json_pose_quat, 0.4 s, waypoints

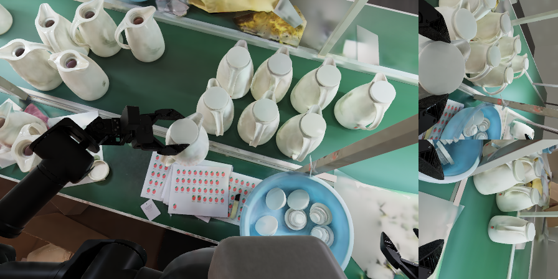R 260 -448 235, 75 31 -59, 36 -93 -4, 92. L 370 217 282, 37 -80 -47, -91 -42 0, 77. Camera 175 95 1035, 24 7 -97, 26 -97 0
{"right": {"position": [0.260, -0.448, 0.235], "rotation": [0.098, -0.878, -0.154, -0.442], "gripper": 0.092}, "left": {"position": [0.370, 0.217, 0.282], "rotation": [0.279, 0.723, -0.459, 0.434], "gripper": 0.077}}

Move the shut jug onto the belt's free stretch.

{"left": {"position": [0.373, 0.228, 0.279], "rotation": [0.278, 0.724, -0.459, 0.433], "gripper": 0.058}}
